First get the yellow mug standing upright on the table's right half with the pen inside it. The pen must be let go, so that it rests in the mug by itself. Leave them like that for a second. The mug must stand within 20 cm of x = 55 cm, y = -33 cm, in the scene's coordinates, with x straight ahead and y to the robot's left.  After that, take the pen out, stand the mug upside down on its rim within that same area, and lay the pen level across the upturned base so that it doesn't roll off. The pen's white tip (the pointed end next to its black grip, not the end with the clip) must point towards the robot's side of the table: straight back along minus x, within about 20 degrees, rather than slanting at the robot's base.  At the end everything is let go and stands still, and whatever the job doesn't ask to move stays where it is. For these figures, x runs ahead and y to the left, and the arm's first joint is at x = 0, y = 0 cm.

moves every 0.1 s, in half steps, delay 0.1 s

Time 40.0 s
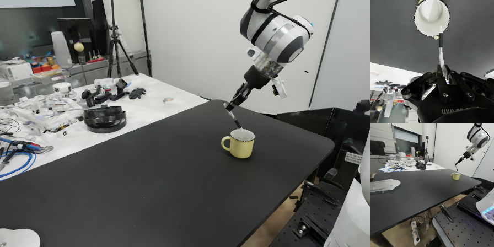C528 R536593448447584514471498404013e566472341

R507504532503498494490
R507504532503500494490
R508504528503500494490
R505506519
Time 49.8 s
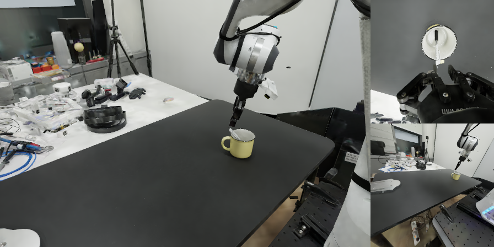C528 R542609450480598505474500404034e550479349

R504498511497504495500
R504500511
R502500511
R500500510
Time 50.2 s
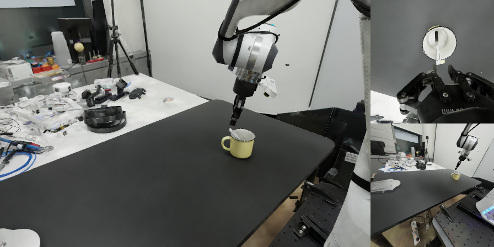C528 R543609451482598505473500404034e550479348

R499502508
R499504506
R501506506
R503506505
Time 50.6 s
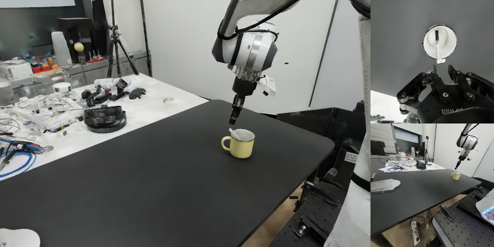C528 R542608451482598505472500404034e549479349

R504506503
R502504500
R502500500
hold
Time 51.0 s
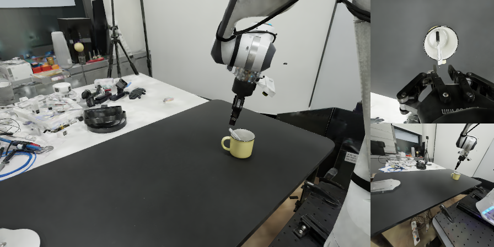C528 R543609452484599504472499404034e548480349

hold
hold
R496498497
R496498497
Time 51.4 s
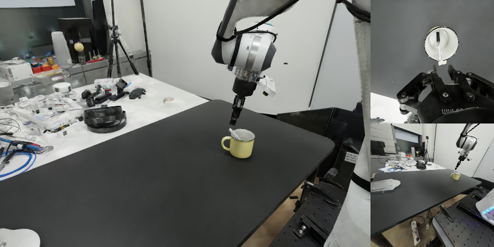C528 R543609452484599504472499404034e548480350

R496498497
R496498497
R496498497
R496498497
R496498497
R496498497
R496498497
R496498497
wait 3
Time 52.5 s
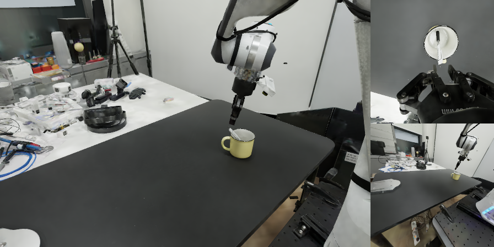C528 R542609452483599504472499404034e548480349

hold
hold
hold
hold
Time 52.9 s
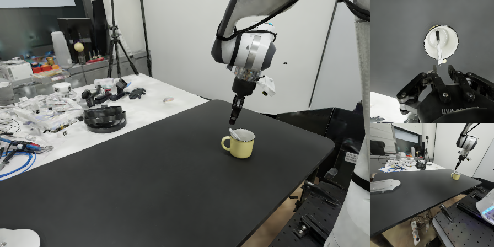C528 R542609452483599504472499404034e549480349

hold
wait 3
R502504502502498500500
R502506502
R502512502502494500500
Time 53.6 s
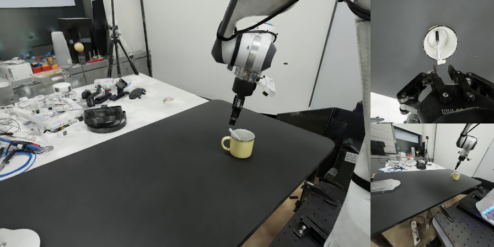C528 R542609451483598504472499404034e549480349

R501518504502490500500
R501518506502490500500
R503520509502492498500
R505524509502492498500
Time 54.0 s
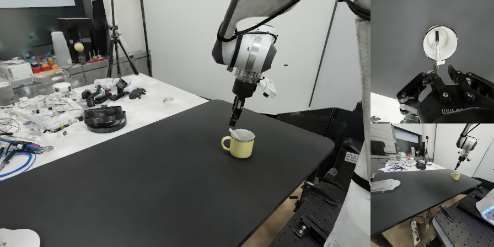C528 R542610451482598503475499403034e549480350

R505524509502494498500
R504530511502494498500
R506532511
R506530513
